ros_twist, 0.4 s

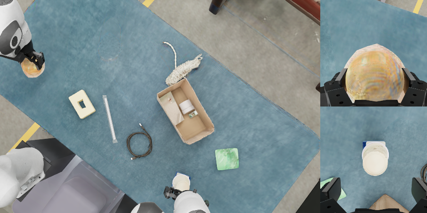R 366 -303 275, 0 0 -100, -35 94 0, 85. L 355 456 159, -39 -17 -91, -39 92 0, 61. Camera 489 -91 1307, 5 4 -100, 64 -77 0

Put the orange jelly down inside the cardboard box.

right_twist: {linear: {x: 0.000, y: 0.001, z: 0.024}, angular: {x: 0.00, y: 0.00, z: 0.00}}
right_gripper: {position: 0.085}
left_twist: {linear: {x: 0.000, y: 0.000, z: -0.003}, angular: {x: 0.00, y: 0.00, z: 0.00}}
left_gripper: {position: 0.021}
